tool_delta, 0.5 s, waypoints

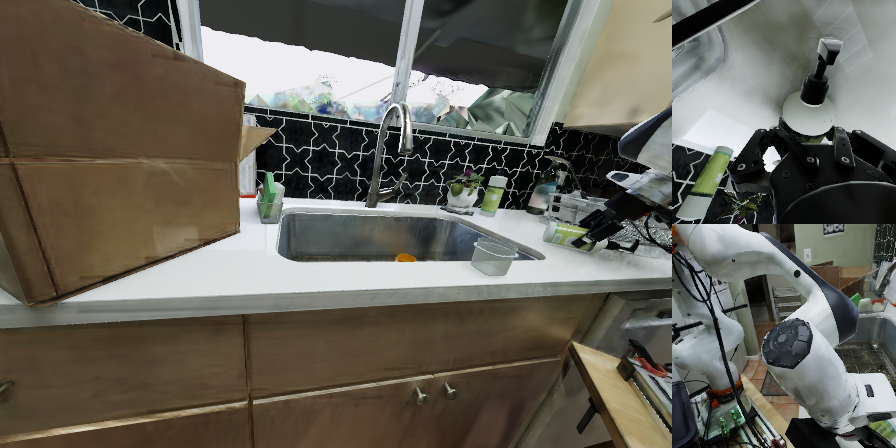R 749 188 598, -29 90 34, -61 10 -79, 66. Camera 213, 3 33 95, 100 -10 0

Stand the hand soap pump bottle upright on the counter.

R486497466500518496461
